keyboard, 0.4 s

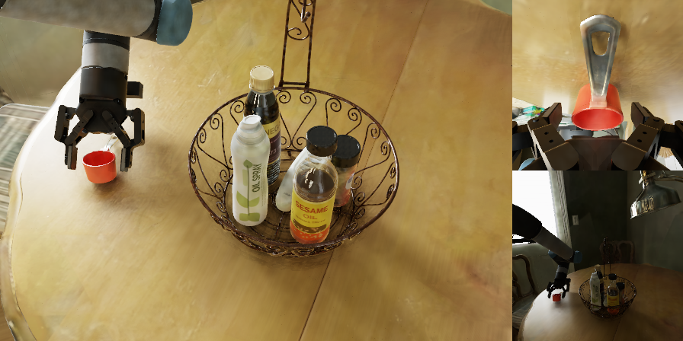R -259 644 558, -5 58 -81, 100 0 -6, 79. Camera 675, 0 76 65, 100 0 0

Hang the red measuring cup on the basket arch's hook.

> x69
